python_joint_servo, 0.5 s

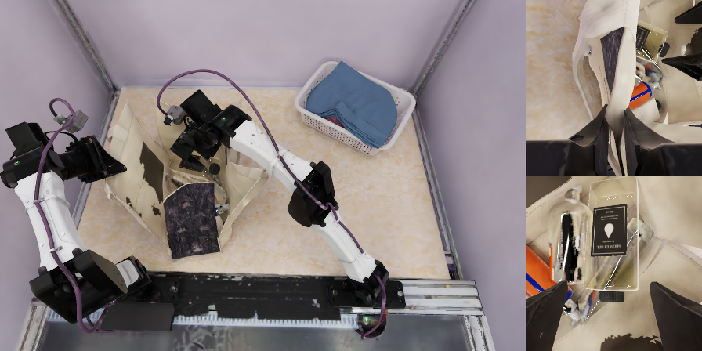R joints 52 139 145 -58 -7 -12, 349 158 166, 25 55 -80, 91 -42 0, 87. L joints 34 67 70 -64 43 12, 255 340 252, 67 -37 -64, -3 -88 48, 12. Camera -159 -41 965, 48 2 -88, 2 -100 -1
right.servo_j([0.907, 2.434, 2.531, -1.019, -0.130, -0.207])
right.gripper.move(0.087)
left.servo_j([0.588, 1.173, 1.227, -1.111, 0.753, 0.208])
left.gripper.move(0.012)

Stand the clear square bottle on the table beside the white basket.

right.servo_j([0.925, 2.377, 2.414, -0.925, -0.093, -0.233])
right.gripper.move(0.086)
left.gripper.move(0.000)
